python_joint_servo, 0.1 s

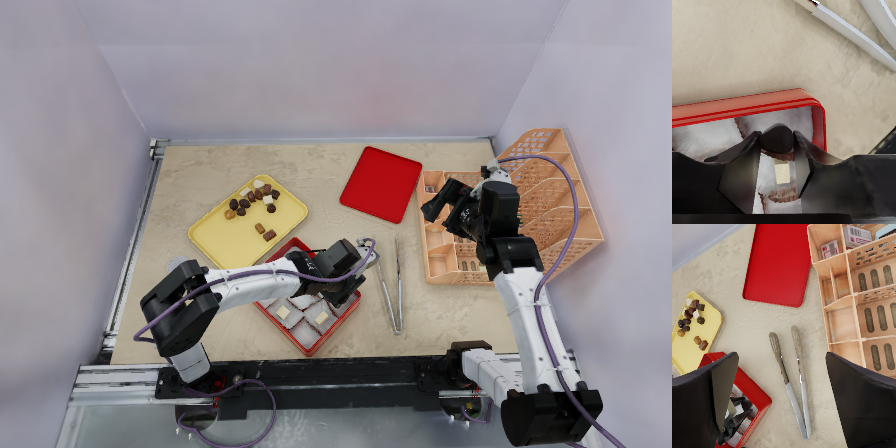R joints 2 57 59 -35 -5 27, 309 -261 251, 82 11 -56, -17 -89 -42, 87. L joints -59 99 63 -23 0 -8, 195 -31 56, 25 -43 -87, -79 -61 8, 33. Camera -144 10 979, 51 -3 -86, -3 -100 2
right.servo_j([0.033, 1.003, 1.036, -0.604, -0.090, 0.480])
right.gripper.move(0.087)
left.servo_j([-1.037, 1.732, 1.092, -0.397, -0.003, -0.136])
left.gripper.move(0.033)

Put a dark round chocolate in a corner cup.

left.servo_j([-1.045, 1.759, 1.046, -0.308, -0.040, -0.154])
left.gripper.move(0.014)
